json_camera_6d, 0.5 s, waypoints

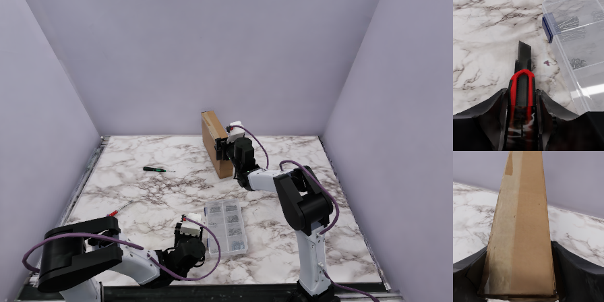R -10 -28 937, -38 -59 71, 92 -25 29, 59. L -123 291 815, 11 -42 90, 99 16 -5, 32. Camera 816, 2 -70 -71
{"right": {"position": [-0.010, -0.028, 0.937], "rotation": [-0.001, -0.766, -0.643, 0.923, -0.248, 0.293], "gripper": 0.059}, "left": {"position": [-0.123, 0.291, 0.815], "rotation": [0.121, -0.896, -0.428, 0.987, 0.155, -0.046], "gripper": 0.032}}

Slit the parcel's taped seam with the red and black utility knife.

{"right": {"position": [-0.010, -0.028, 0.937], "rotation": [-0.005, -0.764, -0.645, 0.924, -0.250, 0.289], "gripper": 0.018}, "left": {"position": [-0.145, 0.240, 0.773], "rotation": [0.072, -0.882, -0.466, 0.991, 0.115, -0.064], "gripper": 0.000}}
